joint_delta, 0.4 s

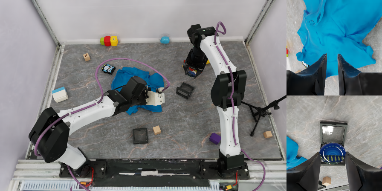R joints 13 135 132 -82 5 41, 437 -194 109, 11 -5 -99, -47 -88 0, 42. L joints -46 87 57 -17 -8 51, 313 61 124, 57 -38 -73, -81 -7 -59, 17. Camera -167 9 953, 49 3 -87, 1 -100 -3

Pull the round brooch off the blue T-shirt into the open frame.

R495517469513484503483 L751472470590669345529
